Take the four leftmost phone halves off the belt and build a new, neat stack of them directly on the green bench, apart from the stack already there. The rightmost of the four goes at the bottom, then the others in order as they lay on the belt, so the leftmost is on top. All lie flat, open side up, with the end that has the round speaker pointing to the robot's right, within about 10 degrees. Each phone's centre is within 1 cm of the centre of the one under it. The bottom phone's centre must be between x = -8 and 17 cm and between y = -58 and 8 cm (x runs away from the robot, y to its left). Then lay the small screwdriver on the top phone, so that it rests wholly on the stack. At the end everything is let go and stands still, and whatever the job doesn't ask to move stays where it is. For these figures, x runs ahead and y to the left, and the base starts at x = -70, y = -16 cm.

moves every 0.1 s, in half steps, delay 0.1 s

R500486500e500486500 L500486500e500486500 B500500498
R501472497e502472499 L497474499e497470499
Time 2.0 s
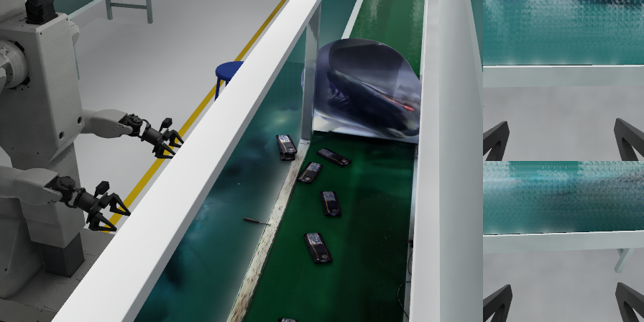C531 R403787638588536470468499405089e254776695 L440791756588538470469497405089e287775799 E500538

R501460497e500460500 L497462499e497458499
R501454497e499456498 L497456499e497454499
R499454498e499456498 L497456499e497454499
R499454498e500456500 L497456499e497454499
R501454497e502456499 L497456499e497454499
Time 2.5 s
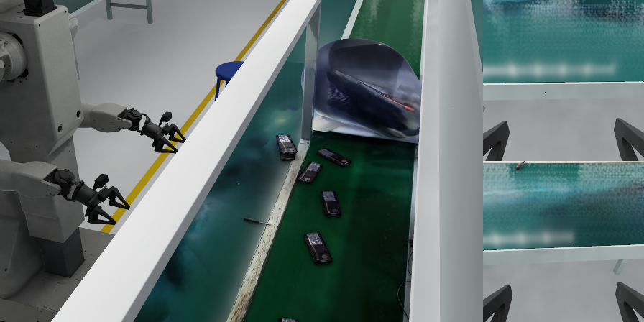C531 R403780638588536470468499405089e254769695 L440784756588538470469497405089e287769799 E500538

R501454497e502454499 L497456499e497452499
R501454497e500454500 L497456499e497452499
R501454497e500454500 L497454499e497454499
R502452499e499456498 L497454499e497454499
R499454498e499456498 L497456499e497454499
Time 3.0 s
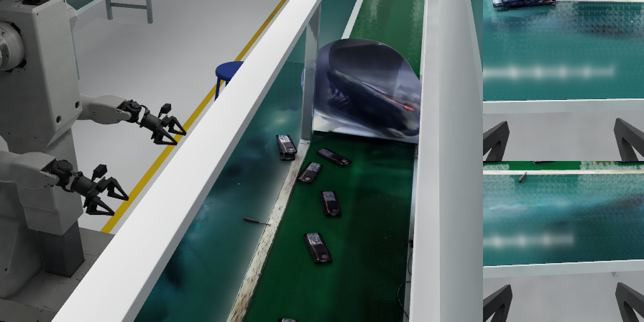C531 R403770638588536470468499405089e254759695 L440774756588538470469497405089e287759799 E500538

R499454498e500454500 L497456497e497454499
R499454498e500454500 L497456499e497454499
R502454499e502454499 L497456499e497454499
R502454499e502454499 L497456499e497454499
R499454498e500454500 L497456499e497454499
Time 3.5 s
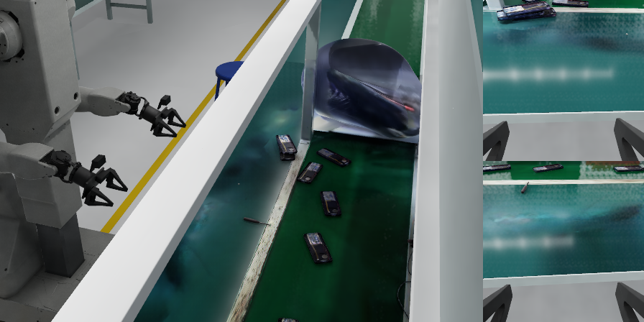C531 R403762638588536470468499405089e254752695 L440766756588538470469497405089e287751799 E500538

R499454498e500454500 L497456499e497454499
R500454500e500454500 L497454499e497454499
R502454499e500454500 L497454499e498454501
R501454497e501454497 L499454498e500454500
R501454497e499454498 L499454498e500454500
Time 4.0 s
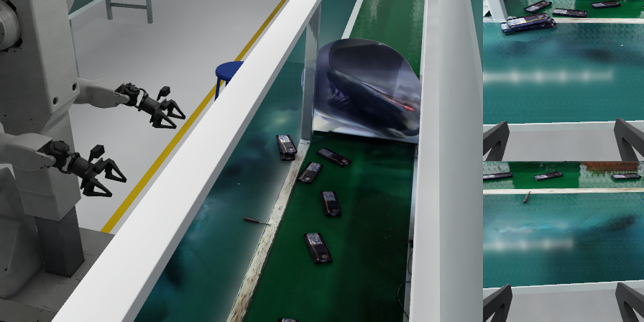C531 R403753638588536470468499405089e254743695 L440757756588538470469497405089e287742799 E500538

R499454498e500454500 L500454500e500454500
R499454498e500454500 L500454500e500454500
R500454500e500456500 L499456498e499454498
R500454500e500456500 L499456498e499454498
R501454497e500456500 L499456498e500454500
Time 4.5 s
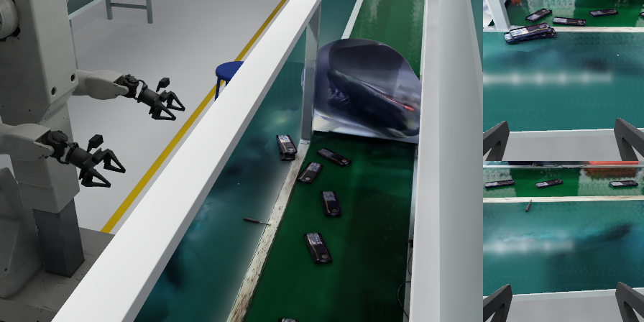C531 R403745638588536470468499405089e254734695 L440748756588538470469497405089e287734799 E500538

R501454497e500454500 L498454501e498454501
R500454500e500454500 L498454501e498454501
R500454500e500454500 L499454498e500454500
R499454498e500454500 L499454498e500454500
R501454497e500454500 L499454498e500454500
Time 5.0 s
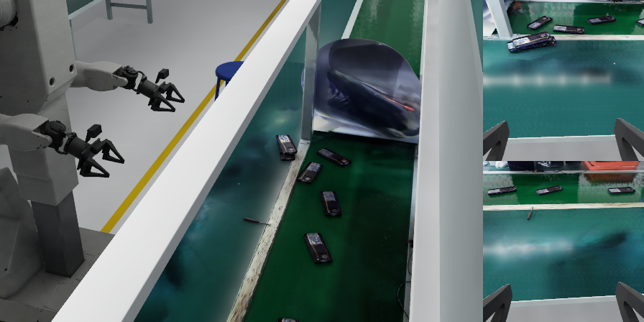C531 R403736638588536470468499405089e254726695 L440740756588538470469497405089e287725799 E500538

R502466499e499466498 L499468498e500466500
R500480500e499480498 L500480500e500480500
R499492498e500492500 L500492500e499490498
R500494500e500494500 L500496500e499494498
R501494497e502496499 Le500494500
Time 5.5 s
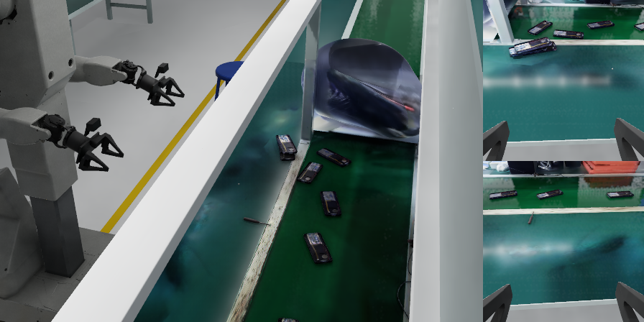C531 R403731638588536470468499405089e255721695 L440735756588538470469497405089e287720799 E500538

R501496497e500496500 Le500494500
R500496500
hold
R500496500
R502494499 L500496500
R500496500
L500496500
hold
R500496500
R500496500
R500496500
R500496500
R500496500
R500496500
R500496500 L500496500 B505501499
R500496500 B510502499
R500496500 L500496500 B515502500
R500496500 B518503500
R500496500 B519503500
R500496500 L500496500 B519504500
R500496500 L500496500 B519504500
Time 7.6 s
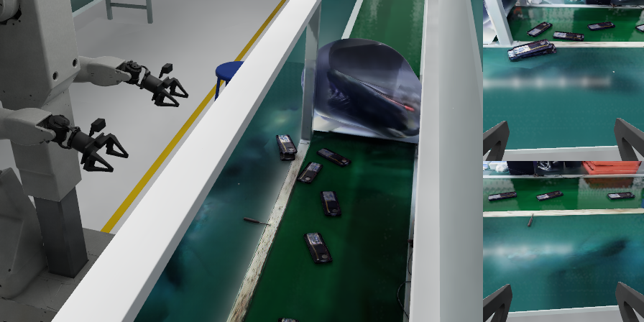C531 R407731637588536470468499405089e259721694 L445735755588538470469497405089e291720798 E500538

R500496500 L500496500 B519504500
R500496500 L500496500 B519504500
R500496500 B519504500
R500496500 B520504500
R500496500 L500496500 B520504500
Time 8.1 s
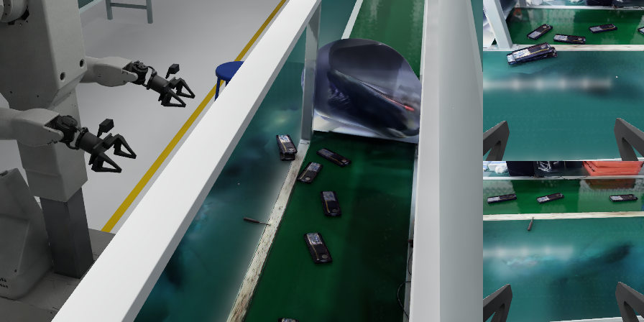C531 R413731636588536470468499405089e265721693 L451735754588538470469497405089e298720797 E500538

R500496500 L500496500 B520504500
R500496500 L500496500 B519504500
R500496500 L500496500 B519504500
R500496500 B519503500
R500496500 L500496500 B519503500
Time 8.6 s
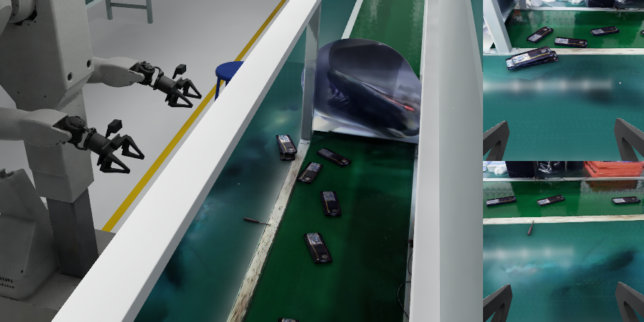C531 R420731635588536470468499405089e271721692 L457735753588538470469497405089e304720796 E500538

R502496499 L500496500 B519503500
R500496500 B519504500
L500496500 B519504500
L500496500 B520504500
R502496499 B520504500
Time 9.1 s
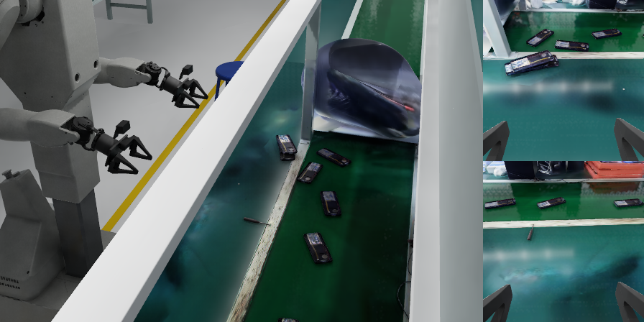C531 R426731634588536470468499405089e277721691 L463735752588538470469497405089e310720795 E500538

R500496500 L500496500 B520504500
B519504500
B519504500
R500496500 B519504500
R500496500 L500496500 B519504500
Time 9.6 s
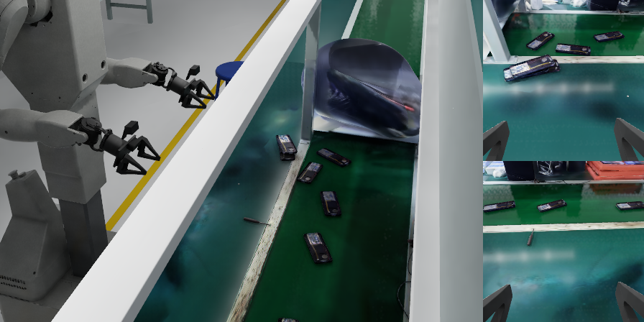C531 R432731633588536470468499405089e284721690 L470735751588538470469497405089e316720794 E500538

R500496500 L500496500 B519504500
R500496500 L500496500 B519504500
R500496500 L500496500 B519504500
B520504500
R500496500 B520504500
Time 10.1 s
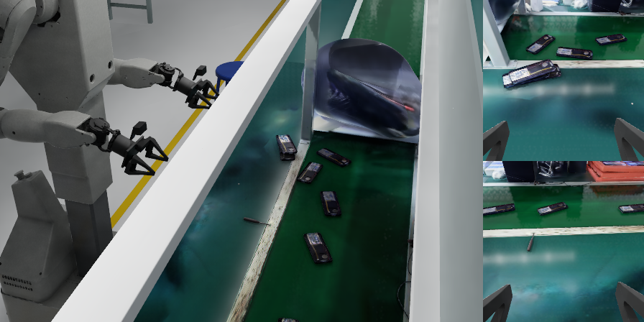C531 R438731632588536470468499405089e290721689 L476735750588538470469497405089e323720793 E500538

R500496500 L500496500 B520504500
R500496500 B520503500
R500496500 B519503500
R500496500 L500496500 B519503500
R500496500 L500496500 B519504500
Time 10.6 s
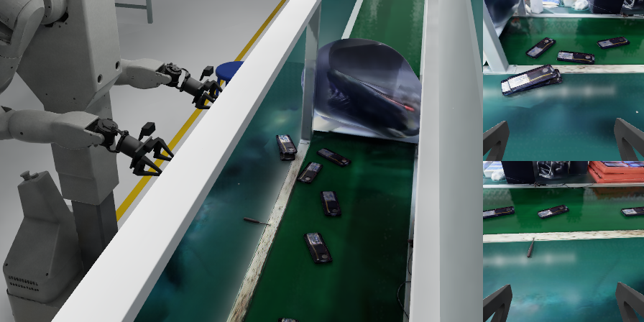C531 R445731631588536470468499405089e296721688 L482735749588538470469497405089e329720792 E500538

R500496500 B519504500
R500496500 L500496500 B519504500
R500496500 B520504500
B520504500
R500496500 B520504500
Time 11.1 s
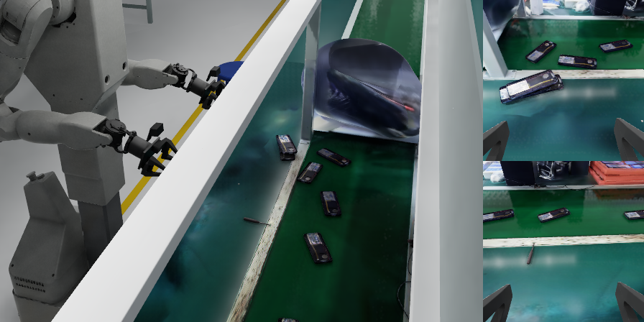C531 R451731630588536470468499405089e302721687 L488735748588538470469497405089e335720791 E500538

R500496500 B519504500
R500496500 B519504500
R500496500 B519504500
R500496500 L500496500 B519504500
B519504500
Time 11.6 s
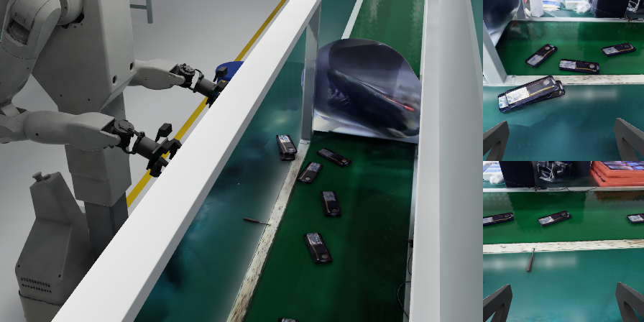C531 R457731629588536470468499405089e309721686 L495735747588538470469497405089e341720790 E500538

R500496500 L500496500 B519504500
B519504500
R500496500 B520504500
B520503500
B520503500
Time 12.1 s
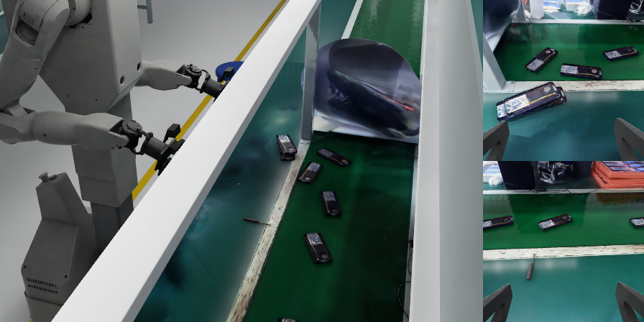C531 R463731628588536470468499405089e315721685 L501735746588538470469497405089e348720789 E500538

B519503500
B519504500
L500496500 B519504500
B519504500
R502496499 B519504500
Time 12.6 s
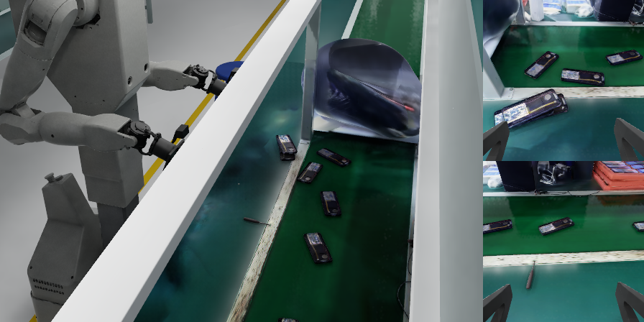C531 R470731627588536470468499405089e321721684 L507735745588538470469497405089e354720788 E500538

R500496500 B519504500
B519504500
B520504500
R500496500 B520504500
L500496500 B520504500
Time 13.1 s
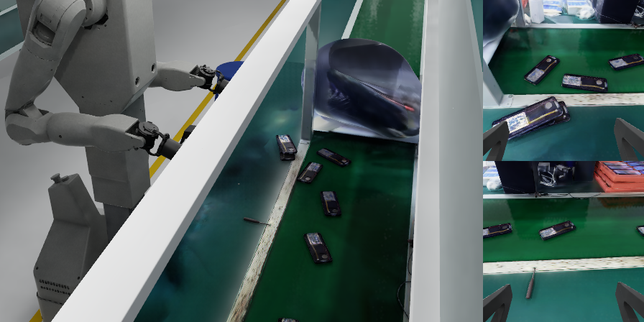C531 R476731626588536470468499405089e328721683 L514735744588538470469497405089e361720787 E500538

R502496499 L500496500 B520504500
R502496499 L500496500 B519504500
L500496500 B519504500
B519504500
B519504500
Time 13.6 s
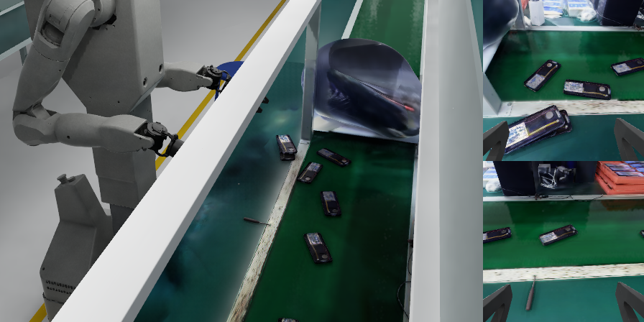C531 R482731625588536470468499405089e334721682 L520735743588538470469497405089e366720786 E500538

B519504500
L500496500 B519503500
L500496500 B519503500
L500496500 B519503500
L500496500 B520504500
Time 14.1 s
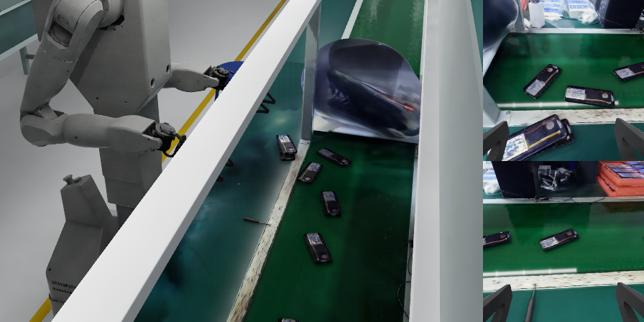C531 R488731624588536470468499405089e340721681 L526735742588538470469497405089e373720785 E500538

R500496500 B520504500
L500496500 B520504500
B520504500
R500496500 L500496500 B519504500
B519504500
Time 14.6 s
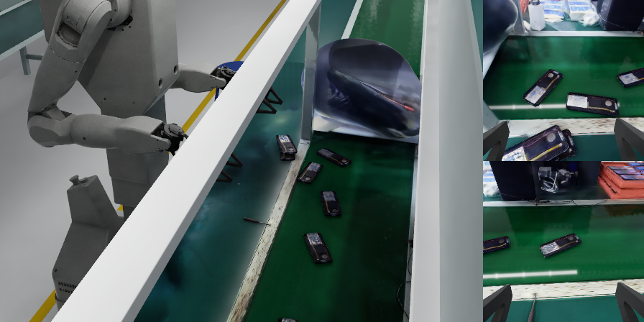C531 R495731623588536470468499405089e346721680 L532735741588538470469497405089e379720784 E500538

B519504500
R500496500 L500496500 B519504500
B514503500
L500496500 B509502500
B505502500
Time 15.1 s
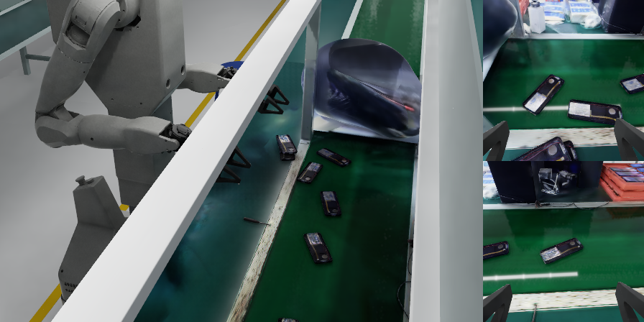C531 R500731622588536470468499405089e352721679 L538735740588538470469497405089e384720783 E500538

hold
L500496500
R500496500 L500496500
L500496500
L500496500 E501641
R500496500 L500496500 E501641
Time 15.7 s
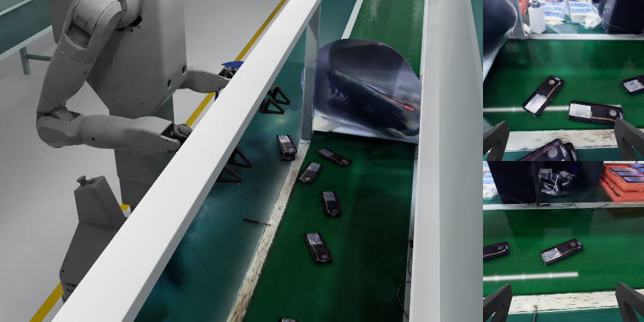C531 R501731622588536470468499405089e353721679 L539735740588538470469497405089e385720783 E500541

R500496500 E501594
R500496500 L500496500 E501522
L500496500
L500496500
R521508493492494513500 L502496499
R544520486481486525500
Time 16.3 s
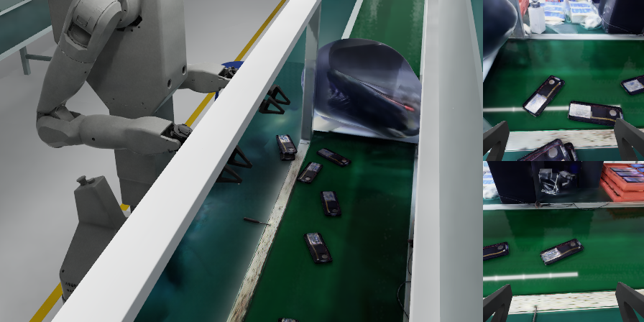C531 R501732622588538470468498405089e354721677 L539735740588538470469497405089e385720783 E500566

R566520477470474537500 L500496500
R570516471466468543500 L500496500
R568520470463462548488e575500303
R569524465458456553488e588480278 L500496500
R569528465458448558494e601456253
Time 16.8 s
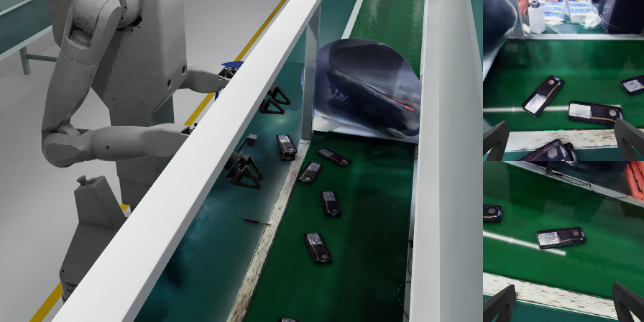C531 R513739620580556478491474404080e364725652 L539735740588538470469497405089e386720783 E500566

R571530458454442565500e621440252
R572532449453432568500e639416242
R573530439451426570500e659390234 L500494500
R572534430450420573500e672370240
R571540422451414577500e687356254
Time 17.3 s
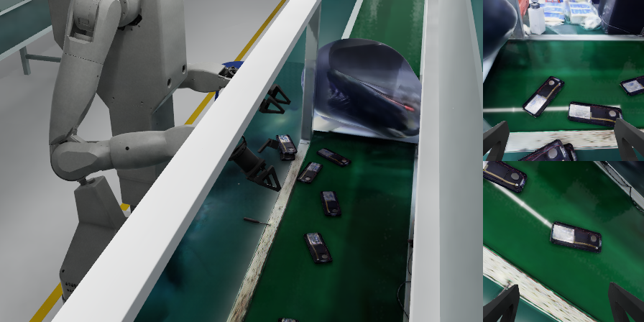C531 R523744623568573491530461413077e379719623 L539734740588538470469497405089e386720783 E500566

R571544414453404581500e701348277
R572550403452394585500e713344302
R576554391453384587500e728344327
R575558381455378588500e734350354
R560550375458388583500e714360376
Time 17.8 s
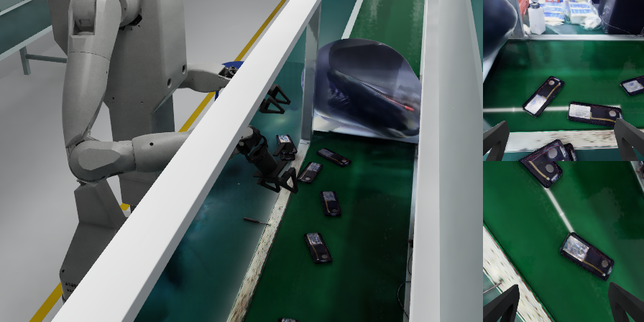C531 R534751626554584505566462435077e398710604 L539735740588538470469497405089e386720783 E500566

R566556365458378585500e725366402
R570560359462372584500e740372430
R559548359464384577500e718384446
R567556356468378576500e734392476
R577562355474374574500e752396511
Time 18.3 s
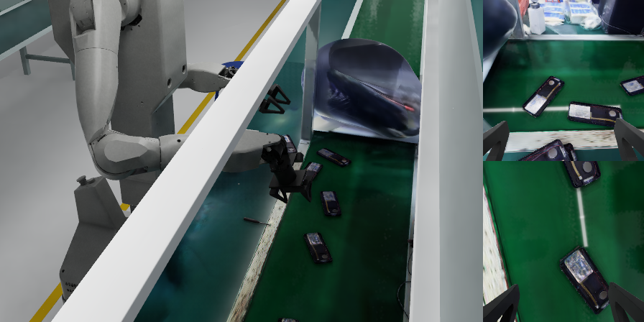C531 R541758624536592515588472463077e415703598 L539735740588538470469497405089e386720783 E500566

R575562362477390566500e736410526
R572558378481404557500e717420541
R560546388483424545500e683432539
R548530402485442537500e646444537
R536512423487460525500e607454526
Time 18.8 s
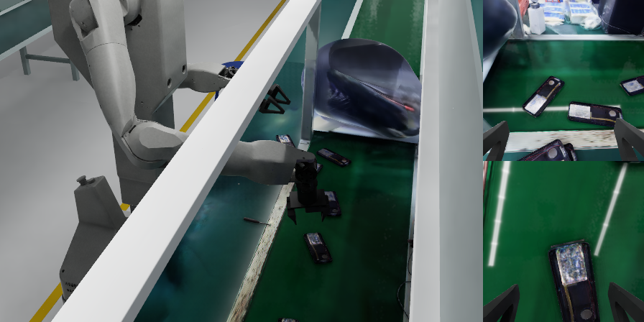C531 R549770613508598518600491502077e437696600 L539735740588538470469497405089e386720783 E500566

R527496453492476515500e568470516
R520484483497494503500
R508490504
hold
R497502503
